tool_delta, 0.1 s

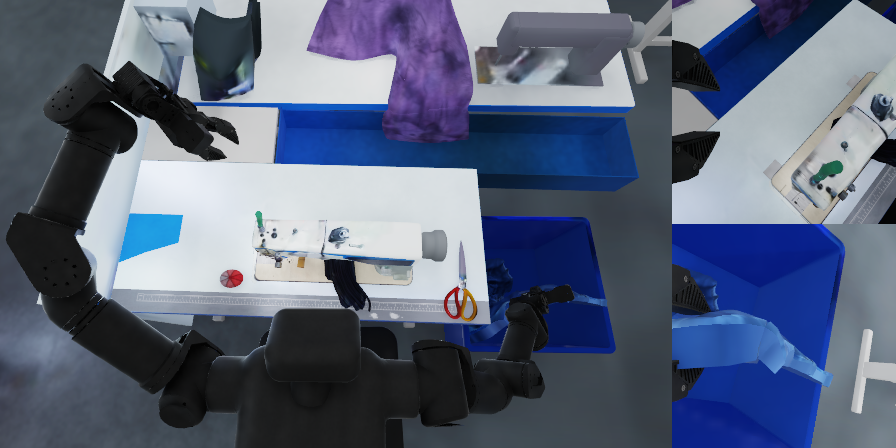R 729 1388 171, 58 79 20, 27 5 -96, 37. L -265 772 449, 33 93 17, -70 36 -61, 39. Camera 1209, -1 95 31, 100 1 0

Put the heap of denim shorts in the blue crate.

R499505500498500500463 L500500500500500500501
